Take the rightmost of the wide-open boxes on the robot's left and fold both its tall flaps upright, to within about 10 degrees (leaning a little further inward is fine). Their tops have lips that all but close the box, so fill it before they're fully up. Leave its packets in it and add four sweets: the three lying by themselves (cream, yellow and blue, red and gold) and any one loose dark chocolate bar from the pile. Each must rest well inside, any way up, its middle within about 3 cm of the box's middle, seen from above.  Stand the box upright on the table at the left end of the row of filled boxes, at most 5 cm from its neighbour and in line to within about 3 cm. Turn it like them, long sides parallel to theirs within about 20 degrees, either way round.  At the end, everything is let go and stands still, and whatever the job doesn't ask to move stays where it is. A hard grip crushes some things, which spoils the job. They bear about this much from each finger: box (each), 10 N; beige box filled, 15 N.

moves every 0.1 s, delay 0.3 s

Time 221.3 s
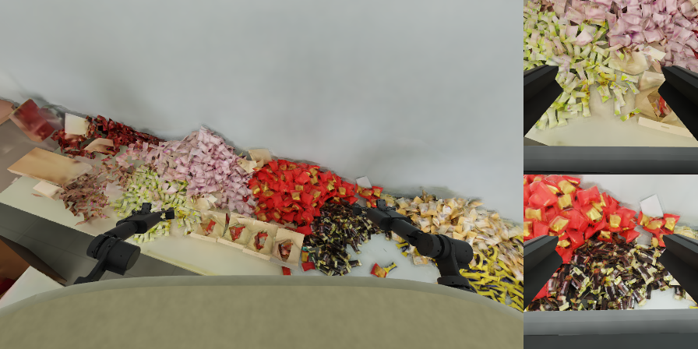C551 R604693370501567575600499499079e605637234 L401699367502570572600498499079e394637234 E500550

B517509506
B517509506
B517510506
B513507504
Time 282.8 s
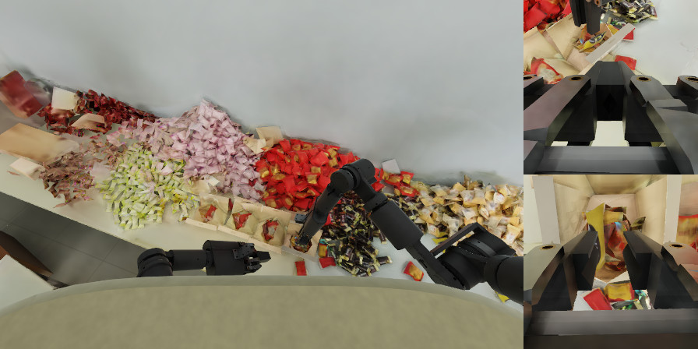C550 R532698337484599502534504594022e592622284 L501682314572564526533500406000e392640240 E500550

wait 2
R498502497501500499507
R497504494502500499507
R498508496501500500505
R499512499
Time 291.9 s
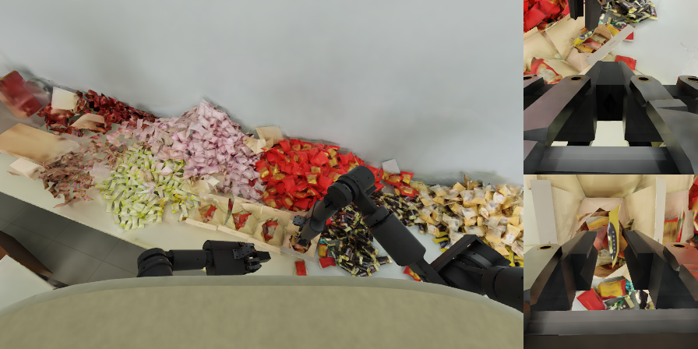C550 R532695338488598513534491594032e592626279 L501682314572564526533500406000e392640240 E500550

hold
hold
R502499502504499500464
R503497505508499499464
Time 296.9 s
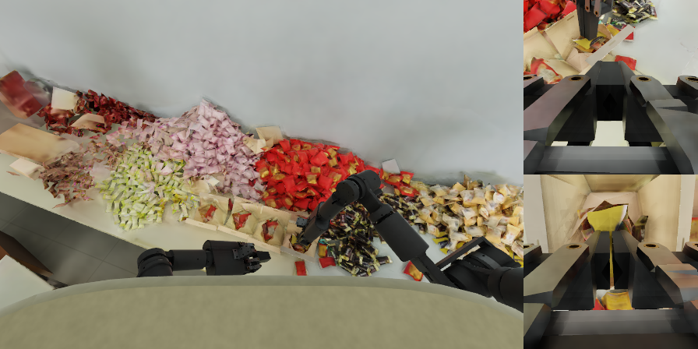C550 R532703338481598507534500594002e595626279 L501682314572564526533500406000e392640240 E500550

R500502500
hold
hold
hold
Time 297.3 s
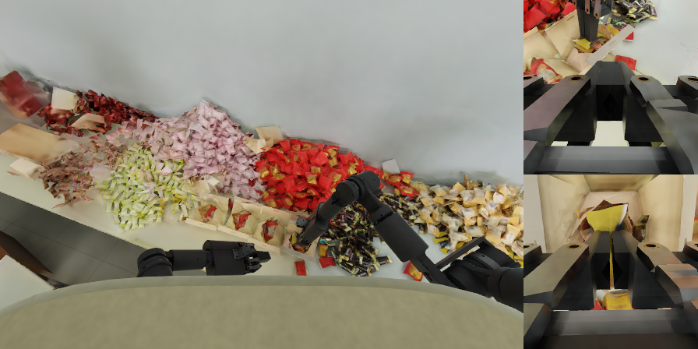C550 R532703338480598506534501594002e594626279 L501682314572564526533500406000e392640240 E500550

hold
R501493499
R502486499
R505472499500500500514
R507459498500500500514
R528474493499505498523
R548492489498510497516
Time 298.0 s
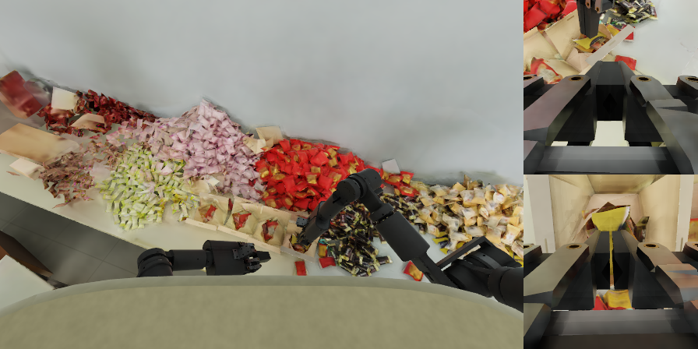C550 R533699337480598506533501594004e596626279 L501682314572564526533500406000e392640240 E500550

R557502486498512496521
R560506486498512496513
R559508485497511497519
R559507485497512497513
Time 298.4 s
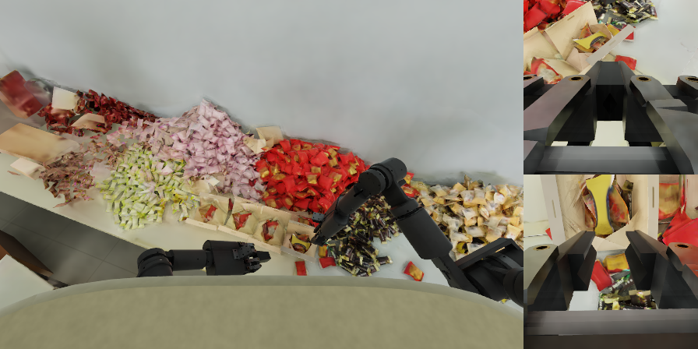C550 R547690334484598507543501590029e605625278 L501682314572564526533500406000e392640240 E500550

R560507485498512496520
R559507485498511496514
R560508485497512496520
R558509486497512497513
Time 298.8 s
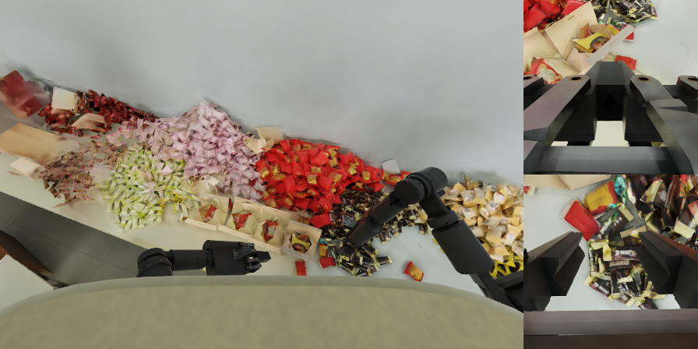C550 R572692328490599506558501581050e620626269 L501682314572564526533500406000e392640240 E500550

R559511485497510497514
R560513484497509496508
R560515484498505497506
R562517484
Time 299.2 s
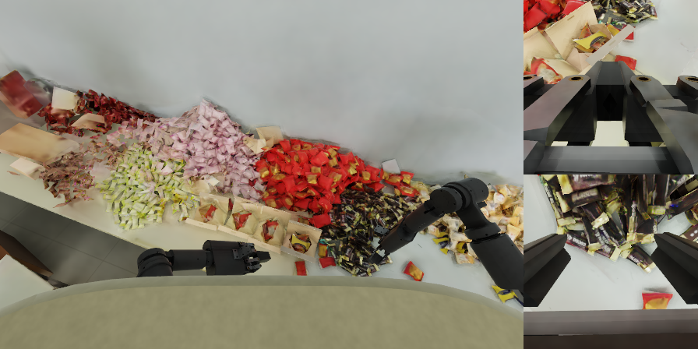C550 R597695322496600503571501570070e635623260 L501682314572564526533500406000e392640240 E500550

R554516486499501499500
R547515487498501499500
R533510491
R519507495
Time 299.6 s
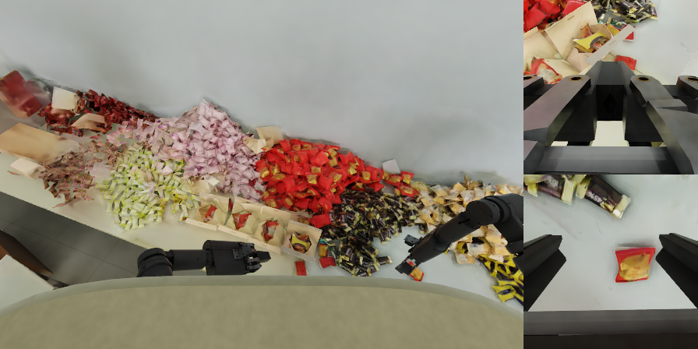C550 R623702316499600501575500566075e647618250 L501682314572564526533500406000e392640240 E500550

R508503497
R502501499
hold
hold
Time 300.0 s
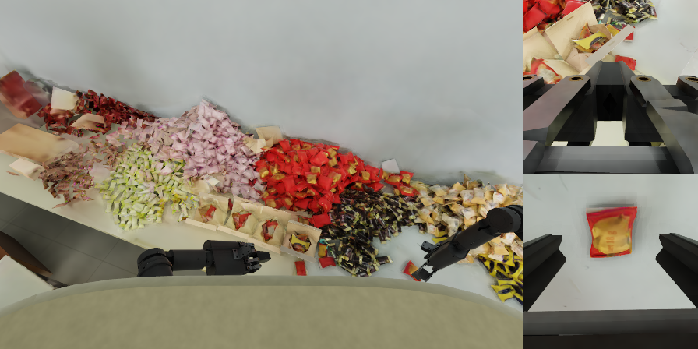C550 R635706313500600500576500565075e652614245 L501682314572564526533500406000e392640240 E500550

R500506500
R500512501
R500521501500500499490
R499528501500500499490
R499523501500500500492
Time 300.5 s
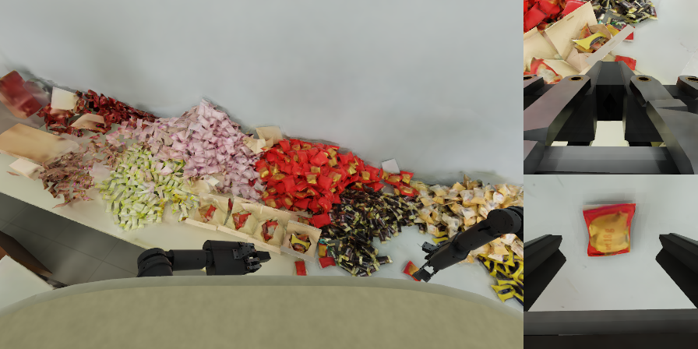C550 R636707313500600500576500565075e651614245 L501682314572564526533500406000e392640240 E500550

R499516501
R500508500500500500474
R500502500500500500474
R500500500500500500481
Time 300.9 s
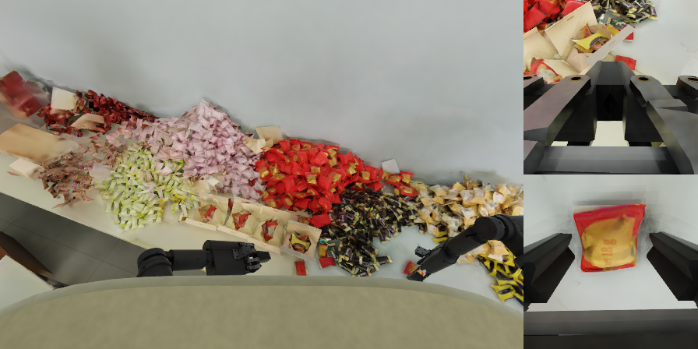C550 R636717313501600500576500565063e648618245 L501682314572564526533500406000e392640240 E500550

R500500500500500500493
R500500500500500500493
R500500500500500500493
hold
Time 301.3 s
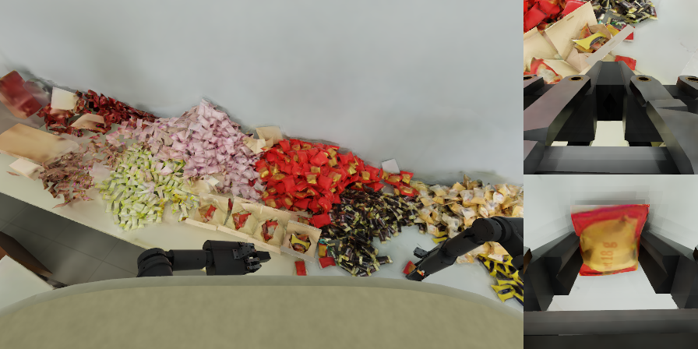C550 R635718313501600500576500565045e647618245 L501682314572564526533500406000e392640240 E500550

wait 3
R500494500
R500487500
R490475503500499501490
R479465505500498501490
R465463509501496501490
R453464512502495501490
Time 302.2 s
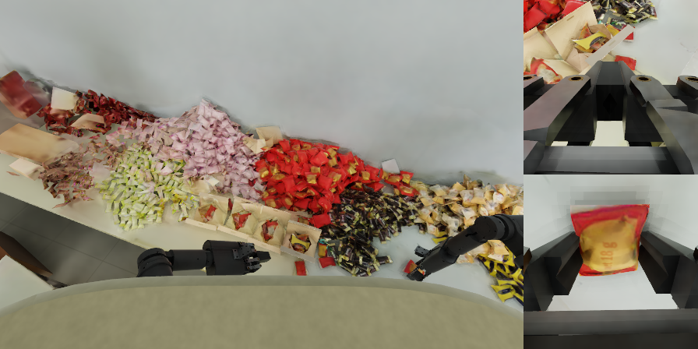C550 R634714313500600499575500566045e648618246 L501682314572564526533500406000e392640240 E500550

R448471514503493502490
R446477514503491504490
R444483514503490505490
R443488515503489505490
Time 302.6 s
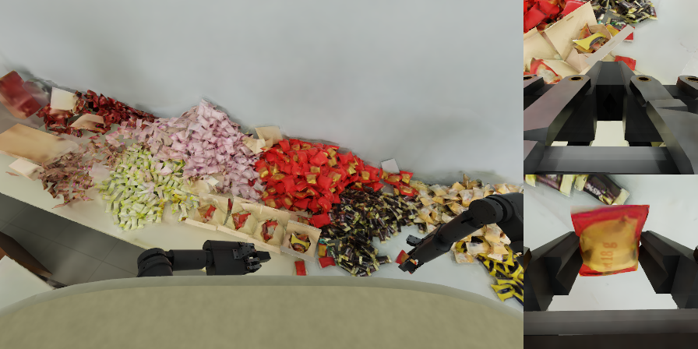C550 R618699317499600501571500570045e646618252 L501682314572564526533500406000e392640240 E500550

R443492514503488505490
R441493514504488506490
R442493514504489505490
R442492515503489505490
